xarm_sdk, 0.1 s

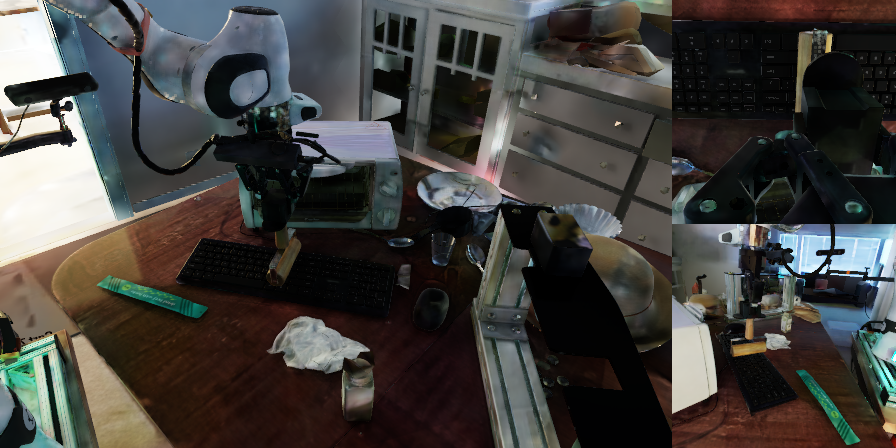R 500 191 191, 4 3 -100, -69 72 0, 46. Camera 200 -473 655, 45 69 -57, 84 -54 0
arm.set_servo_cartesian([499.8, 191.0, 191.4, 180.0, 2.9, -136.2])
arm.set_gripper_position(443)

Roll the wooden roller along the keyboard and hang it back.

arm.set_servo_cartesian([499.1, 191.5, 184.3, 179.8, 4.4, -136.6])
arm.set_gripper_position(54)
